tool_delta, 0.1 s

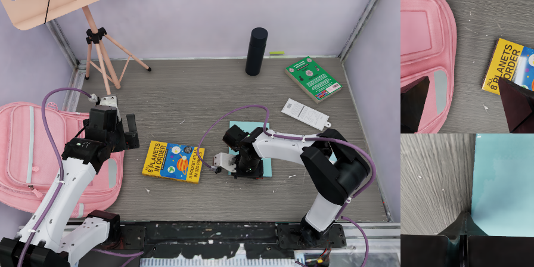R 163 954 369, -3 100 -1, 5 1 100, 0. L -270 792 430, -10 72 69, 99 0 14, 86. Camera 967, -2 87 49, 100 2 0

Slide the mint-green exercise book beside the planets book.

R504515496499501493500 L462523512494484505500
